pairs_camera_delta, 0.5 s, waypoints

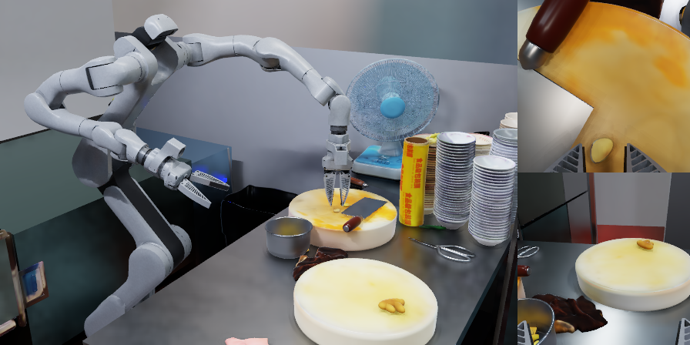R -125 68 1669, 87 46 -17, -35 34 -87, 119. L 270 101 1938, 0 98 21, -100 0 1, 32. Camera 875, 0 -94 -34

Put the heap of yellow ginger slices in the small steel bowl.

L: position x=+0 y=+20 z=+5 rotation rx=+0.0 ry=+0.1 rz=-0.1 grip=+2
